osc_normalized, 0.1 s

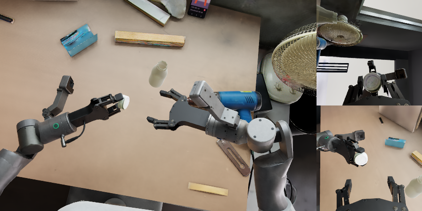R 343 -42 466, 21 87 -45, 96 -27 -7, 72. L 347 54 432, 52 -83 21, 11 31 94, 36. Camera 154 29 1127, 28 -10 -95, 17 -97 15

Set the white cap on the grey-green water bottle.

[-0.005, 0.019, 0.003, -0.006, -0.002, 0.010, -1.00, -0.003, -0.015, 0.009, -0.027, 0.019, -0.001, 1.00]
